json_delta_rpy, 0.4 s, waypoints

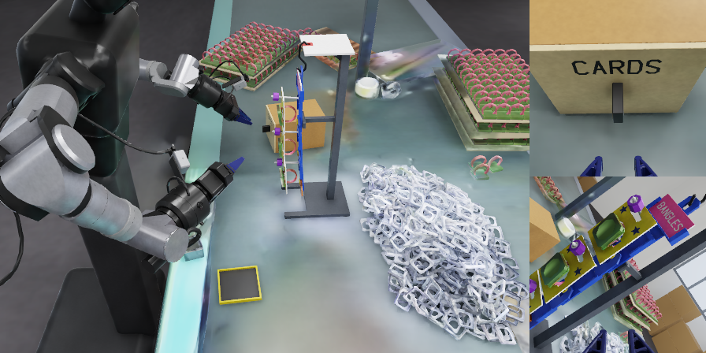R 339 -179 316, 50 87 1, 48 -29 83, 15. L 355 325 106, 75 15 -64, 19 -98 -1, 21. Camera 384 -1032 962, 1 78 -63, 100 -2 -1

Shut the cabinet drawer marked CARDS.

{"done": true}
